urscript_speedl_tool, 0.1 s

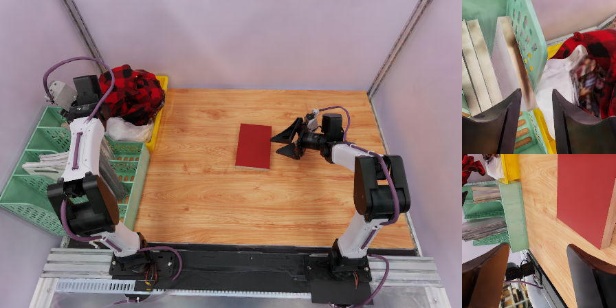R 157 816 551, -82 37 44, 37 92 -9, 64. L -471 697 576, -72 53 46, 39 -24 89, 30. Camera 939, -1 85 53, 100 1 0

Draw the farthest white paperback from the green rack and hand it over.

speedl(in_tool([0.000, 0.000, 0.000, 0.00, 0.00, 0.00]), a=5) # right
rq_move(69) # right
speedl(in_tool([-0.024, -0.010, 0.028, 0.00, 0.00, 0.00]), a=5) # left
rq_move(172) # left
